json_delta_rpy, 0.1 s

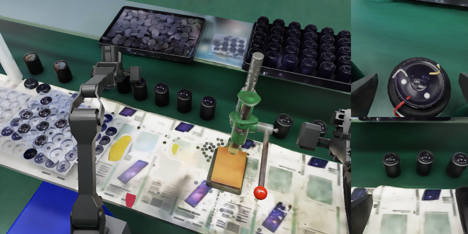R 354 -277 284, 77 1 -64, 2 -100 0, 86. L 604 475 78, 74 23 -64, 30 -96 0, 74. Camera -188 -36 891, 61 21 -77, 32 -95 0

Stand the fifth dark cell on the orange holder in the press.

{"left": {"position": {"x": 0.4, "y": -0.7, "z": 0.9}, "rotation": {"roll": 0.8, "pitch": -2.2, "yaw": -2.5}, "grip": 0.85}}
